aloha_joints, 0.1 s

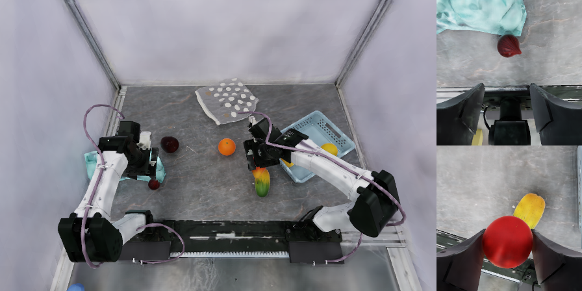R joints 42 79 63 -50 3 27, 215 -105 150, 35 23 -91, 27 -95 -13, 58. L joints 0 64 55 -68 0 2, 176 309 144, 22 -1 -97, -3 -100 0, 66. Camera -165 16 950, 50 2 -87, 0 -100 -3
[-0.003, 1.119, 0.952, -1.178, 0.000, 0.040, 0.75, 0.740, 1.375, 1.104, -0.868, 0.055, 0.464, 0.65]

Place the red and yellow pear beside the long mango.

[-0.003, 1.119, 0.952, -1.178, 0.000, 0.040, 0.75, 0.890, 1.430, 1.121, -0.762, 0.217, 0.619, 0.57]
